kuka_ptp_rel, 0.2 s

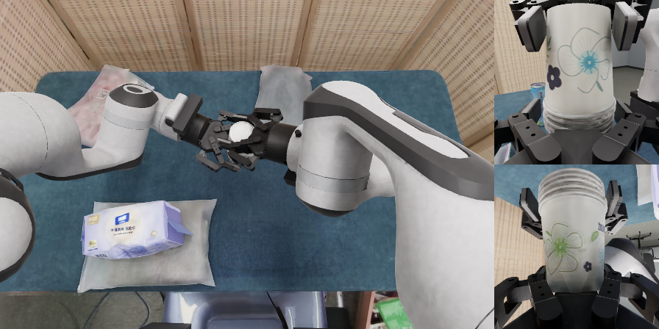R joints 37 -3 -17 -139 106 140 2, 516 36 287, 40 81 -43, -89 45 0, 53. L joints 24 41 -27 -107 -58 92 97, 506 5 206, -37 -93 -6, -93 38 -2, 85. Camera 230 3 851, 35 0 -94, 3 -100 1

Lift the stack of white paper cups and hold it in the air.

R: GRIP(53.6)
L: PTP_REL {A1 0.07, A2 0.11, A3 -0.02, A4 0.07, A5 -0.02, A6 -0.16, A7 0.41}
L: GRIP(84.7)
